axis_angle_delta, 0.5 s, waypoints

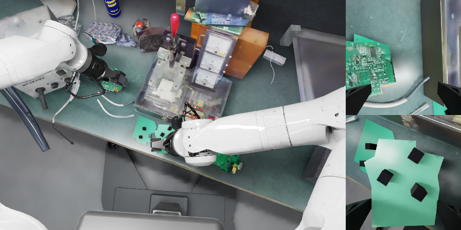R 246 10 67, 11 32 -94, 17 -94 -30, 73. L 453 205 95, 7 -37 -92, -30 -89 34, 89. Camera 112 -17 884, 29 2 -96, 7 -100 0

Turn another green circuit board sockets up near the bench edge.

right position: 0.1 -0.2 -1.2; rotation: -0.95 0.24 -0.19 7.2; gripper: 6.0
left position: 0.8 0.9 -1.1; rotation: 0.98 0.16 0.06 9.1; gripper: 9.0
